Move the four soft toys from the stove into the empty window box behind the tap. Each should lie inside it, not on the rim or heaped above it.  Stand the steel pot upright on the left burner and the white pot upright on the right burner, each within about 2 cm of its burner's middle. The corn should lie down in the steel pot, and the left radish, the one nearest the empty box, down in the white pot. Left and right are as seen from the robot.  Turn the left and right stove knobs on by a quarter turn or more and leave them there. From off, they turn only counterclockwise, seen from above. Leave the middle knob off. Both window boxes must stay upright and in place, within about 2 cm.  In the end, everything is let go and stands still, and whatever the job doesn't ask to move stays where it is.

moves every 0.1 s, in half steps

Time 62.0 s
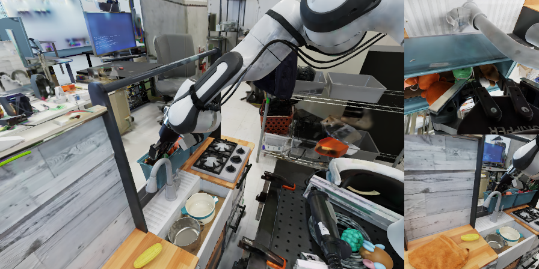C531 R457622399451587494464473411043e574501366

R500500500500500500510
hold
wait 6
R507482502
R513464502
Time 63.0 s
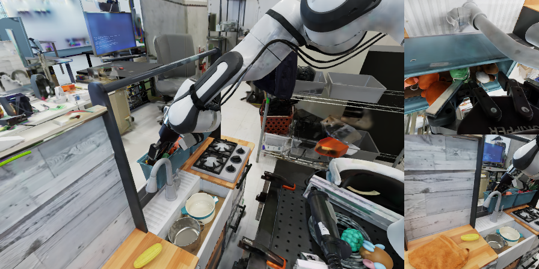C531 R457622399451587494464473411048e574500366

R534430508
R552402510
R593412526497516490474
R627434540496534480474
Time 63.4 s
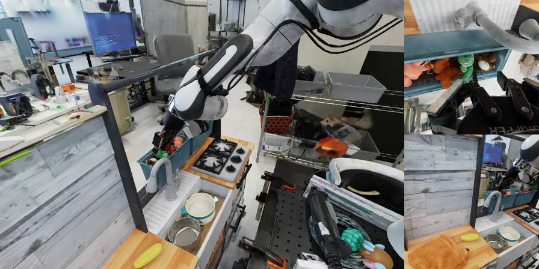C531 R464610404451587497460474412039e579490366

R655474548493548473478
R665500553494554468488
R662516556494556468500
R652522560494558468500
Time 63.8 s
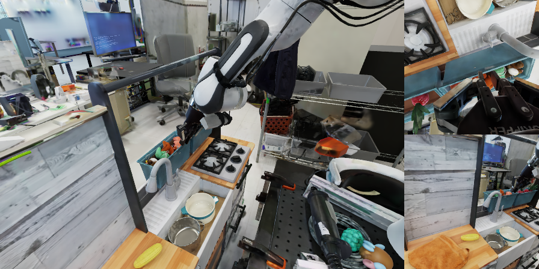C531 R489611415465593506434480427022e583479361

R643528563493560471500
R634530568491560473500
R625536573487564479500
R618544577484566484500
